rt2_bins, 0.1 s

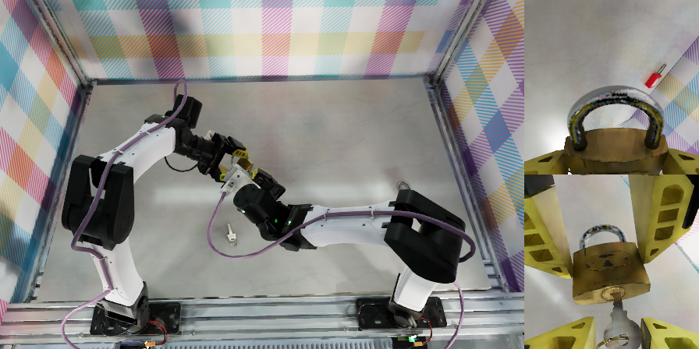R 295 32 143, 88 22 -41, 45 -64 62, 23. L 340 67 134, -2 -79 -61, 56 -52 65, 47. Camera -174 22 948, 51 -1 -86, -2 -100 0

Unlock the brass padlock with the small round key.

0 128 128 129 131 124 126 255 127 128 128 127 129 128 249
